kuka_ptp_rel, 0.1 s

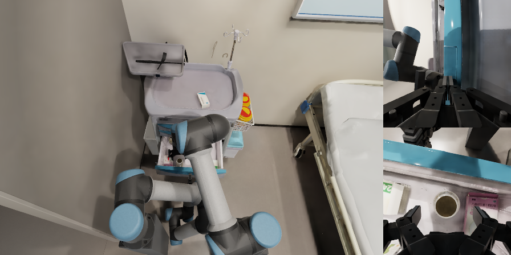R joints -158 -23 88 -141 -87 192, 495 110 -277, -24 -5 -97, -18 98 0, 80. L joints -260 36 83 -194 36 -17, 378 28 -304, 82 0 58, 58 0 -82, 1. Camera -119 31 1008, 57 0 -82, 4 -100 3

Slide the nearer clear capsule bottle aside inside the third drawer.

R: PTP_REL {A1 0.01, A2 1.17, A3 -0.33, A4 -0.85, A5 0.00, A6 0.01}
R: GRIP(80.0)
L: GRIP(0.0)
